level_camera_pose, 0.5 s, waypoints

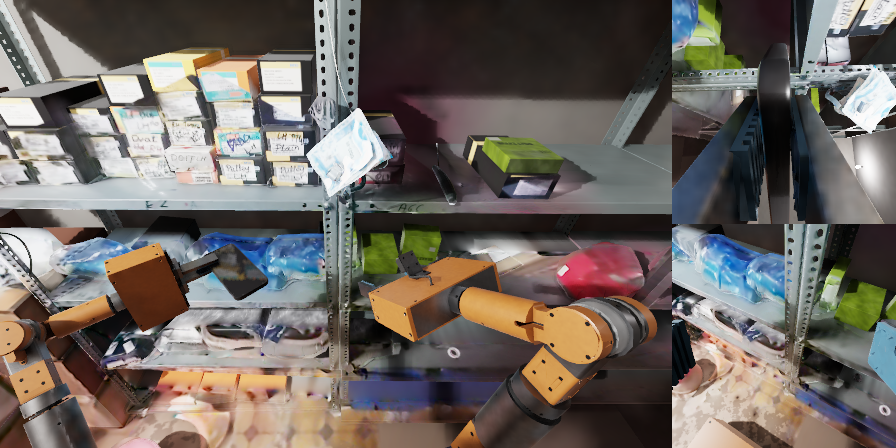R 95 383 359, -39 55 73, 88 -1 48, 87. L -260 430 447, 79 1 61, 1 -100 0, 10. Base. Camera 367, 0 59 81, 100 -1 0
R524596340461555573588499548087 L435608362579501561501400500010 B500500500

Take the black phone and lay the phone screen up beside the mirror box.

R504606335454556569583499555088 L465620358589501545501400501000
